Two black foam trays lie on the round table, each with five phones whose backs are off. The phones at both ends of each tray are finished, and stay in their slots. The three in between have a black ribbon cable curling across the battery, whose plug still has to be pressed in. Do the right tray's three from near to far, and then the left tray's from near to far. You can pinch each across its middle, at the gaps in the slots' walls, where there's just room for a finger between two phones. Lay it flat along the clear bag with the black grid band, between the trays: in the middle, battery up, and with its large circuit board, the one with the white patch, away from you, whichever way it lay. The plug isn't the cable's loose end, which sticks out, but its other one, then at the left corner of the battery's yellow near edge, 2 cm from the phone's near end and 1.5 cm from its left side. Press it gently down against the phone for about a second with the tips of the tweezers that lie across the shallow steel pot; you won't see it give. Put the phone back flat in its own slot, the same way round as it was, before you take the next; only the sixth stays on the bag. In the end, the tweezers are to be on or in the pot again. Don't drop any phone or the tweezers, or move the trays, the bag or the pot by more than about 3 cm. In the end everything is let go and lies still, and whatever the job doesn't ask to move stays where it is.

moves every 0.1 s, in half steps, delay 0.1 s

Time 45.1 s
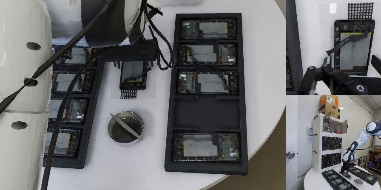C557 R466718413502600500400502506082e461572330

R500500498500500500467
R500500498500500500467
R500500498500500500469
R498500498500500500478
R498500498500500500478
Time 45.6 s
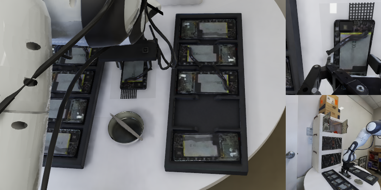C557 R466718413502600500400502505071e461572330

R498500498500500500478
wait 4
R500484498
R500470498
R501436496500502500490
R503404493500504500490
R514396480500516500490
R523402466498526500490
R539428446498540500490
R551454433498550500490
